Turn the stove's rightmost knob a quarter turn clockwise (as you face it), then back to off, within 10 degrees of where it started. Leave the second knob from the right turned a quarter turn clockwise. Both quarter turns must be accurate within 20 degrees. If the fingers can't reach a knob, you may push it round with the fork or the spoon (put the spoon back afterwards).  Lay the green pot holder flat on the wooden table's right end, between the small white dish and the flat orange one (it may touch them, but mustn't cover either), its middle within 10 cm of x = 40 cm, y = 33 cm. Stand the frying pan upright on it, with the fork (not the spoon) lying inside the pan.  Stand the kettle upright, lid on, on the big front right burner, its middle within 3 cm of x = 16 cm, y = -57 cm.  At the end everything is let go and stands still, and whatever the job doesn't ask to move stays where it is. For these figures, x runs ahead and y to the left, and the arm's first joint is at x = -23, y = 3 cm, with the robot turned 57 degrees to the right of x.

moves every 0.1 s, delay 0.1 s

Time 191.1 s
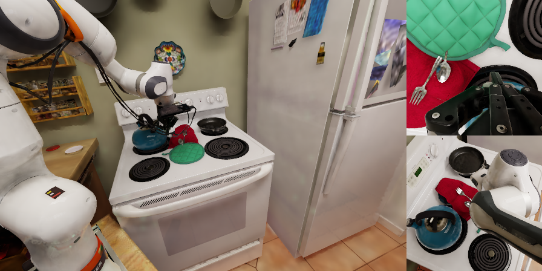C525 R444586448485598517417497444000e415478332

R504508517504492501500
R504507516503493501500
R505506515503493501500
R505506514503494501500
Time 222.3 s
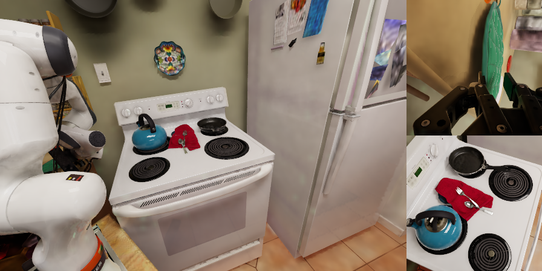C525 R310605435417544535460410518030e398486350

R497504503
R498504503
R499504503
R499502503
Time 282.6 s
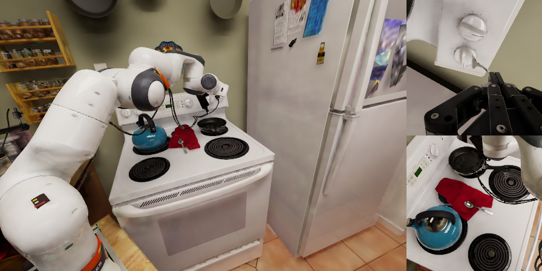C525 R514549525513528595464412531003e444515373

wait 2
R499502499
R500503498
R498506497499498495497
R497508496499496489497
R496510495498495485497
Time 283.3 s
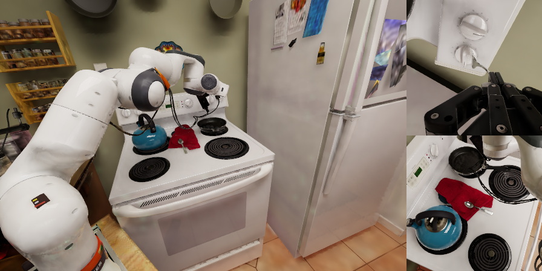C525 R514549524513528595462413531003e444515373

R496512495498495483497
R496509495499496487497
R495508495498496486497
R495510494498495485497
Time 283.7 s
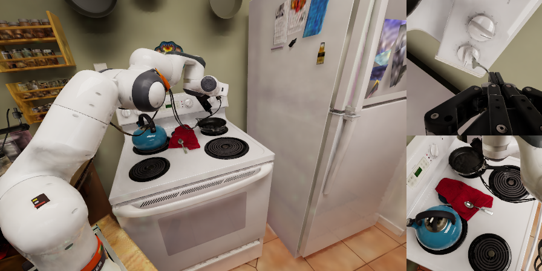C525 R514551524513528595450419530003e444515373

R495511493497495483497
R495513493497494482497
R497512492498496487497
R498511492498498492497
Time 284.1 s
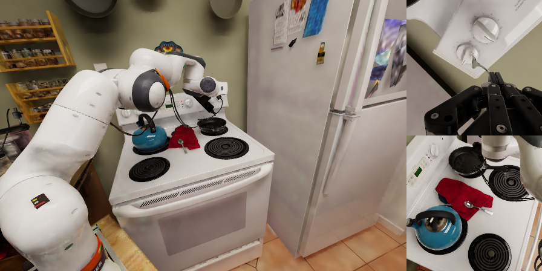C525 R513552525512527595435429529003e444515373

R498510492498499496497
R499510492
R499510492
R499510492
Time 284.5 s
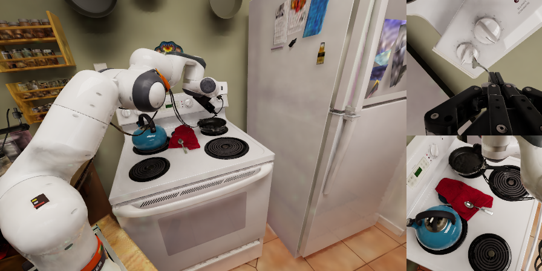C525 R513552525512527596432432528003e444515373

R499509492
R499508493
R499505494
R500502495
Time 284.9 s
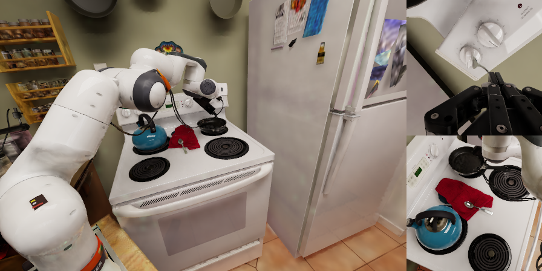C525 R512554524512528595431433528003e444515372

R500498497
R501496499
R502496500
R502496501
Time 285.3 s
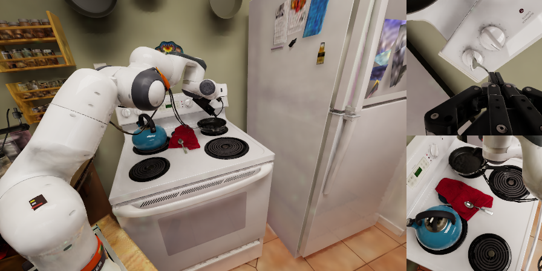C525 R512555522512529595431434529003e444513371

R502496502
R501496502
R501497502
R501497502
R501497502
R501497502
R500499502500498495497
R499501502500496489497
R498504502499495484497
R497505501498494482497
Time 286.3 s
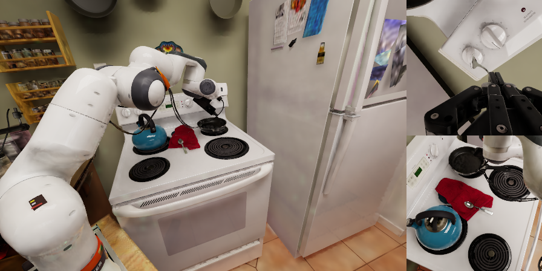C525 R512555522513528595427438528003e444513371

R497507501498494481497
R497509501498494481497
R498510500497494480497
R498512500497494480497
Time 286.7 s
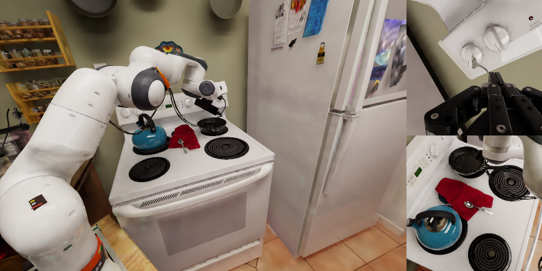C525 R512555522513527595416452525003e444513371

R499511500498495486497
R499510500498497491497
R500509500499498496497
R500509500
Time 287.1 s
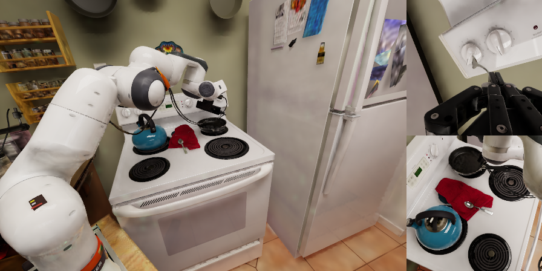C525 R512555522513527595409464522003e444513371

R500509500
R500509500
R500509500
R500508500
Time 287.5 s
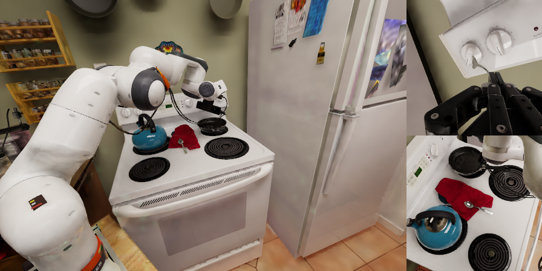C525 R512556522513527595409466522003e444513371

R500507500
R500505501
hold
R500496501
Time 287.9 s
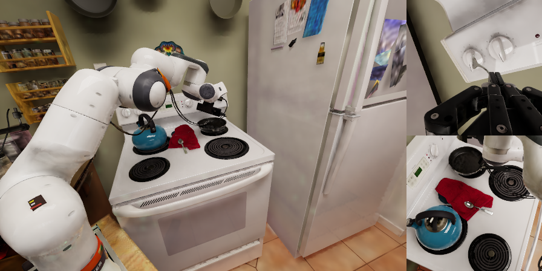C525 R511559522512528595409466522003e445514371

R501495501
R501495501
R501495501
R501495501
R501495501
R501495501
R501495501
R500496501
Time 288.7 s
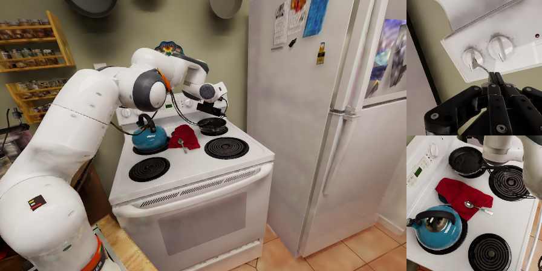C525 R512558522512528595409466522003e445514371

R500498500
hold
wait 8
R499502500499499494497
R499504500498497489497
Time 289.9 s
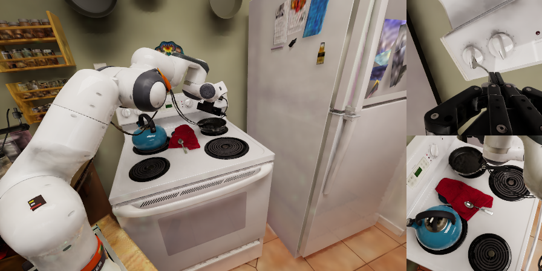C525 R512558522512527595408466521003e445514371

R499506499497496484497
R499508499497495482497
R500509499497495480497
R501511499497495480497
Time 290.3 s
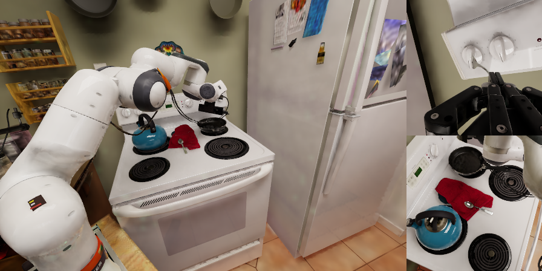C525 R512558522512527595405477519003e445514371

R502511499497495480497
R503512499497495480497
R504510499497496485497
R504509498498498490497
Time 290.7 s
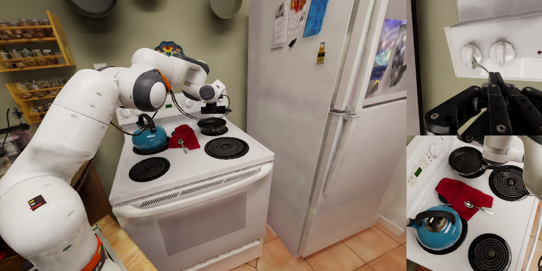C525 R511559522512527596401497513003e445514372

R504508498498499495497
R504508499499500497497
R504507499
R504507499
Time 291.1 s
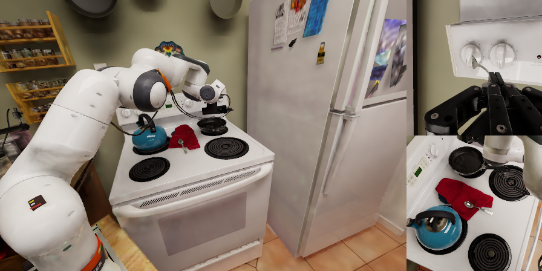C525 R511559522511527596401502511003e445514372

R504507499
R503506499
R503504499
hold
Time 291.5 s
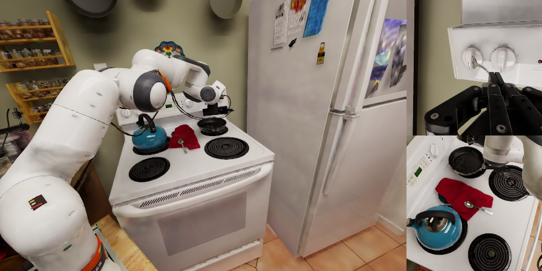C525 R512561522512528595401504511003e445515372

R501498500
R501497500
R501497500
R501497500
R501497500
R501497500
R501497500
R501497500
R501497500
R497493489
R494490477
R493484465500501501497
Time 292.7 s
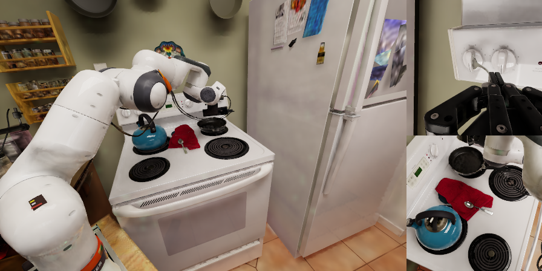C525 R512562521512527595401503512003e445514371

R491480456499501503497
R481477462500501511497
R466477472501502518497
R452479484502502524497
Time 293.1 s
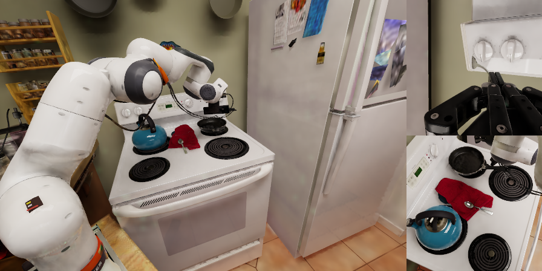C525 R516555513517526595402499518003e444507366

R445483491502502526497
R449492494500501519497
R456499496499499512497
R463504497499498507497
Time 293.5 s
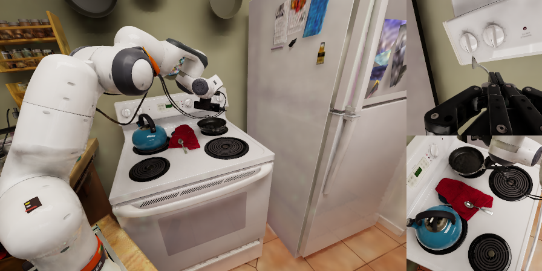C525 R506549511515526595404479521003e441501362

R468506498499498505497
R471506498498498503497
R472504498498498501497
R472503499498497500497
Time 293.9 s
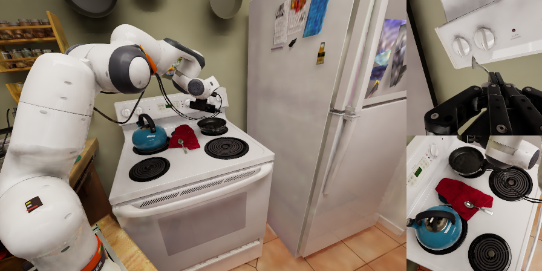C525 R502550512515527595406475522003e439500362

R472502499499497500497
R474502498499497500497
R477502497
R480502497498497500497
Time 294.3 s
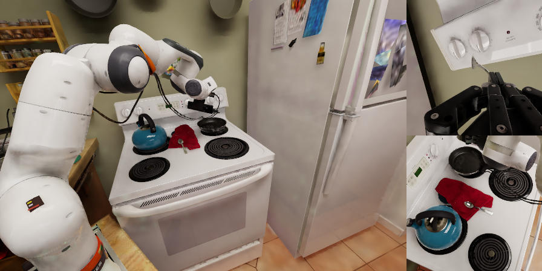C525 R499550512515526595406475521003e438499362

R482501497498497500497
R482501497
R484501497
R489500497
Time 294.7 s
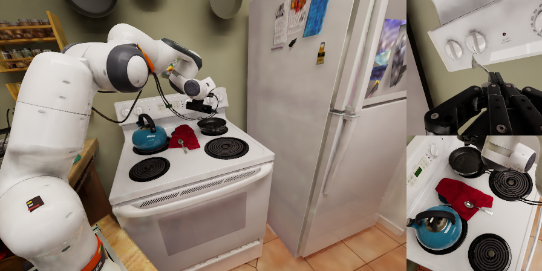C525 R497551512513527595406474521003e438499361

R495500497
R500500498
R502501499
R503501500
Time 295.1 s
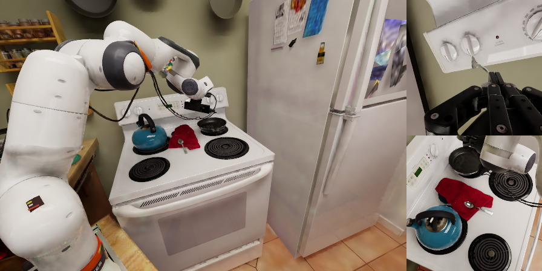C525 R494551511512528595405476519003e437497360

R502500501
R501500502
R500499503
R500499503
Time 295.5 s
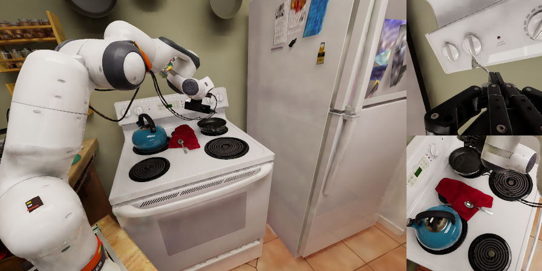C525 R495551511512529595405475520003e437497360

R500500503
R500500502
R501500502
R500502508
R499503513501501501497
R498504517
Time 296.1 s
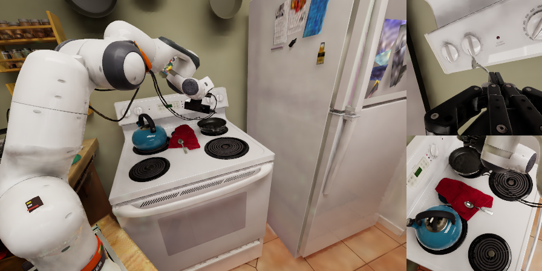C525 R494551511512529595405475520003e437498360

R498506519
R499506517
R501506516
R502505514
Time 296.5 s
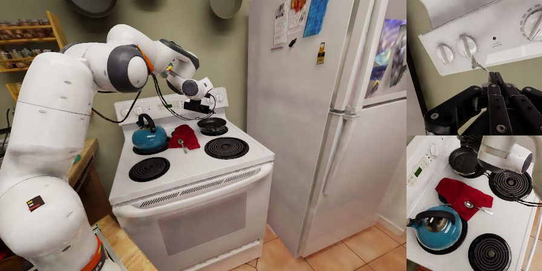C525 R492552514511528596405474518003e437499362

R502505514
R502505514
R502505511
R503504509
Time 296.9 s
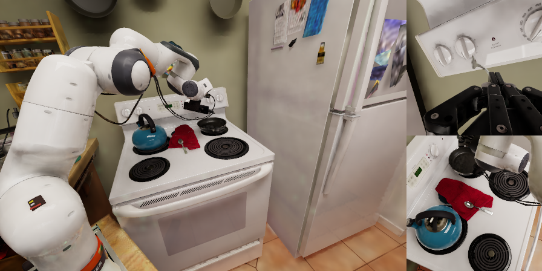C525 R492552517511527596405473518003e438501364

R503504506
R504503505
R503503504
R503503504
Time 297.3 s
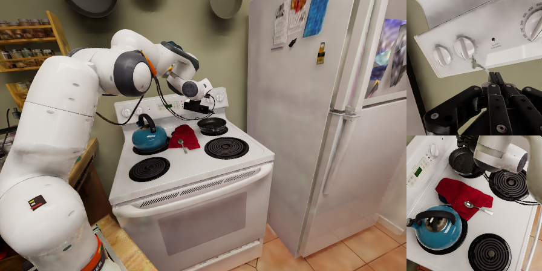C525 R492553518511527596405473518003e438502365

R502503504
R502503503
R502502502
R502501500
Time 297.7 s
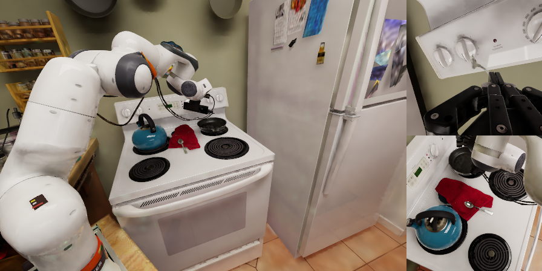C525 R492553519512528595406474520003e438503366

R502499500
R501499499
hold
hold
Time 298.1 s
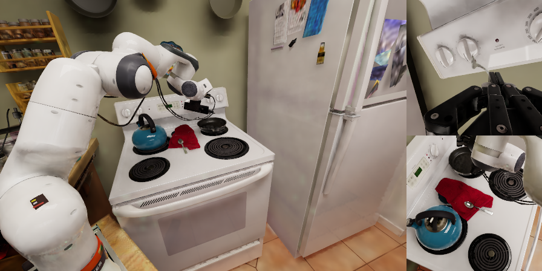C525 R493553519513528595406474520003e438504367

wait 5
R500500500
R502500500
R506499502501501507497
R509497503502503513497
R512497503503505517497
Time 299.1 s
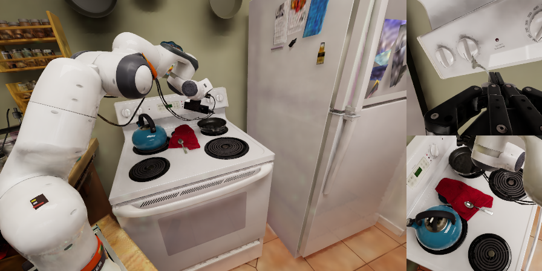C525 R493553519513528595407471521003e438504367

R513496504503505518497
R511497504503504515497
R511498504503504516497
R513499503504505518497
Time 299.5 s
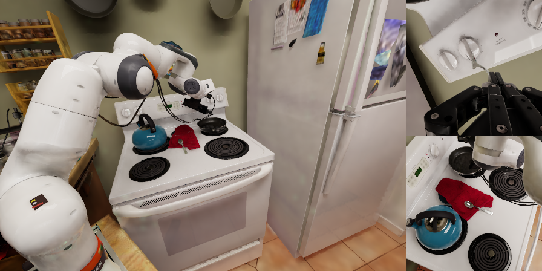C525 R495552520512529595413456524003e438504367

R514499503504506520497
R515499502504507521497
R514501502503505515497
R512502501502503509497
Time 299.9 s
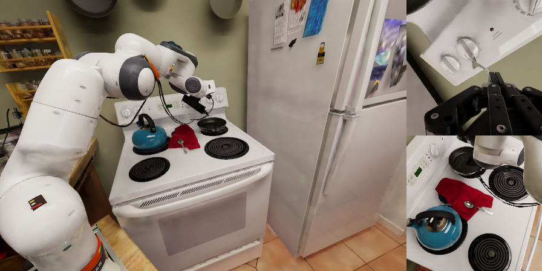C525 R497551520512528595424441527003e439505367

R511504501501502504497
R510504500
R510504500
R509505500
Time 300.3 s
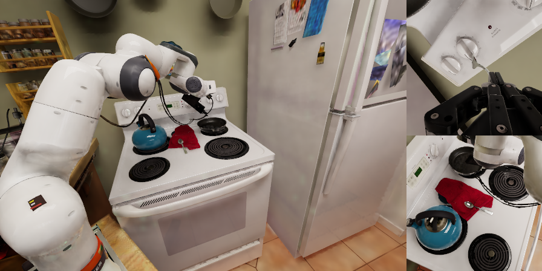C525 R497550520512528595428437528003e440505367

R509505500
R507504500
R505504499
R502503499
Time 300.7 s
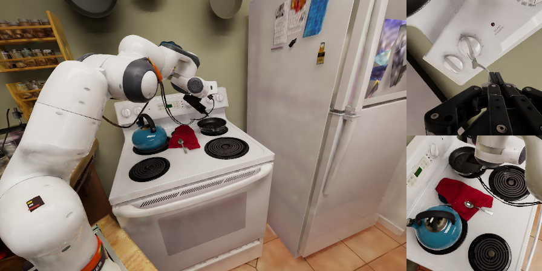C525 R499551521512528595429436528003e441506367

R499502499
R499502499
R499502499
R499502499
R499502499
R499502499
R499502499
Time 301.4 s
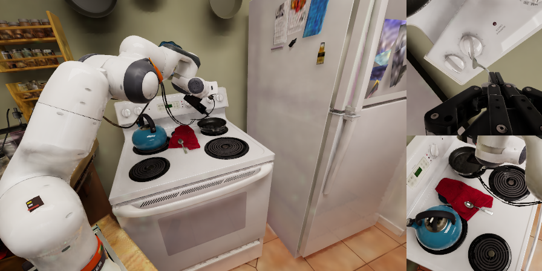C525 R500551521513528595429436528003e441506367

R499502499
R499502499
R499502499
R501501499501502507497
R503500499502504513497
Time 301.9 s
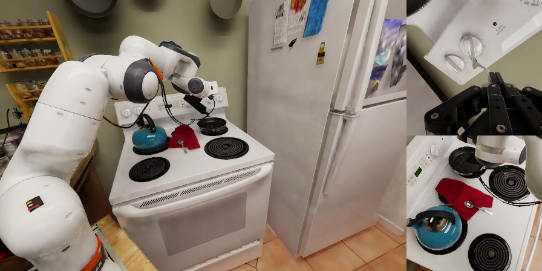C525 R500551521513528595428436528003e441506367

R505500499502505519497
R507499499503506522497
R509499499503506523497
R509499500504506523497
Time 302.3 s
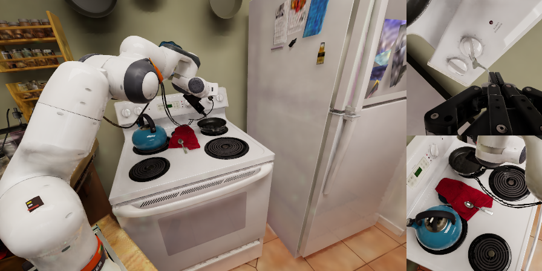C525 R500551520513528595440426530003e441507367

R510499500504506523497
R510499501504506524497
R508500501503504518497
R506500501502502512497
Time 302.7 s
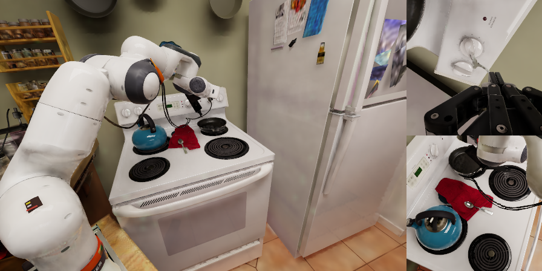C525 R502551520513528595458415531003e442507367

R505500501502501507497
R504500501501500504497
R503500501501500503497
R503500501501500503497
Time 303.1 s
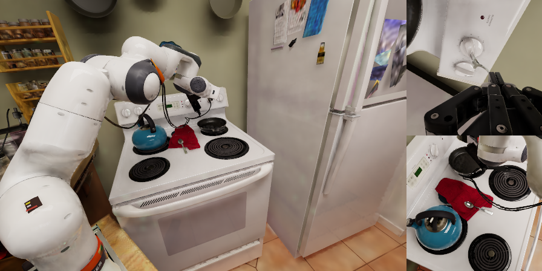C525 R503551520514528595464412531003e442507367

R503500501
R502500501
R501500501
hold
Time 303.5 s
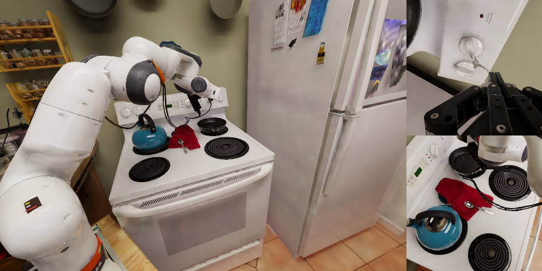C525 R504551520513528595466411531003e443507367

hold
R498500501
R498500501
R498500501
R498500501
R498500501
R498500501
R500500501501501506497
R502500501502503513497
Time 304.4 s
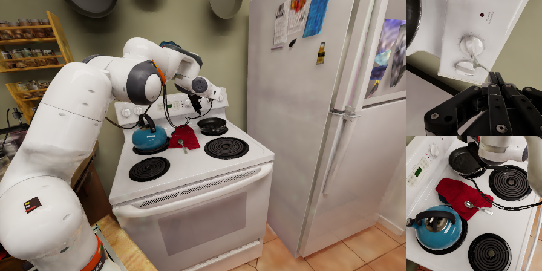C525 R504551520513528595466411531003e443508367

R504501500503504518497
R505501500503505520497
R506502499503505520497
R506502499503506521497
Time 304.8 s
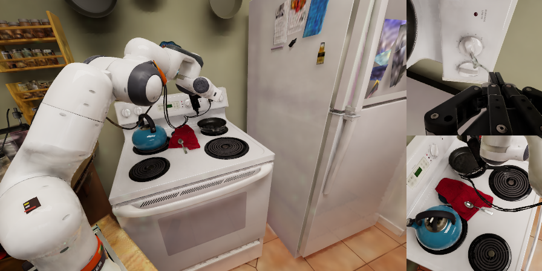C525 R505551520513528595483406530003e444508367

R506503499503506521497
R506504498503506521497
R504503499502504515497
R502502499501502509497
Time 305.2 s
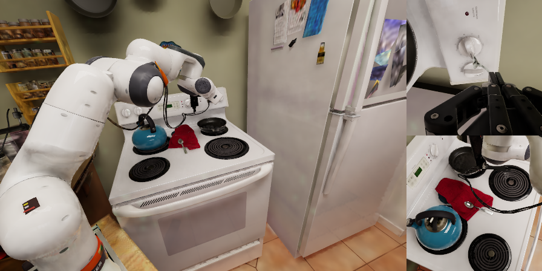C525 R507552520513528595504404527003e445509367

R500502499500501505497
R498502500
R498501500
R497501500
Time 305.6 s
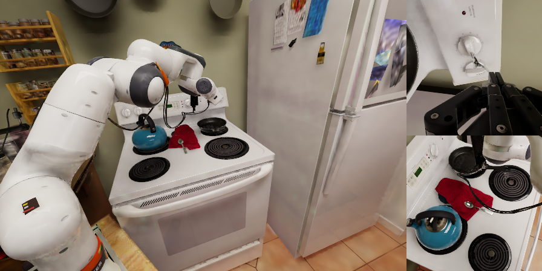C525 R508552520513528595510404527003e445509367

R497501500
R497501500
R497501500
R497501500
R497501500
R497501500
R497501500
R497490491500499497497
R497479482499498494497
R499470468499496489497
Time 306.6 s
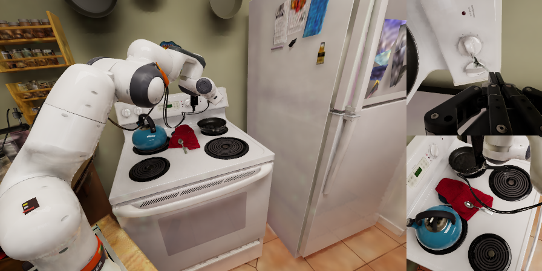C525 R508552520513528595510404527003e445508367

R501462454498495484497
R501465459499496487497
R499469469500497491497
R495475481502498495497
